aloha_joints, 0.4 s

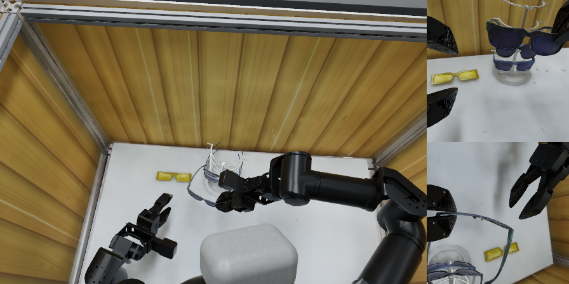R joints -83 -43 89 -123 -81 54 1, 341 33 201, 5 55 -83, 99 -16 -5, 4. L joints 39 28 11 -135 -56 -10 -40, 359 203 148, 70 -39 -60, -59 16 -79, 53. Camera 41 60 1270, 45 -1 -89, 2 -100 1
[0.676, 0.484, 0.188, -2.353, -0.971, -0.173, -0.690, 0.57, -1.457, -0.742, 1.552, -2.151, -1.421, 0.949, 0.018, 0.04]

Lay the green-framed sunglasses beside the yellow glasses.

[0.765, 0.478, 0.228, -2.381, -0.987, -0.236, -0.573, 0.58, -1.429, -0.709, 1.548, -2.073, -1.457, 0.925, 0.086, 0.00]
